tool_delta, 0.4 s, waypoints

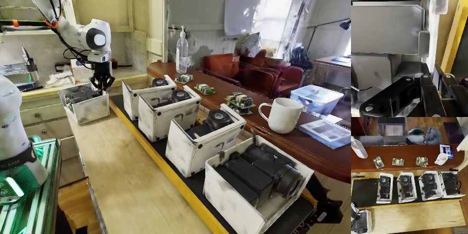R -374 390 940, -10 99 -9, 74 13 66, 13. Camera 496, 2 49 87, 100 -3 0

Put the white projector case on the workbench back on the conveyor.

R501499527500500500499
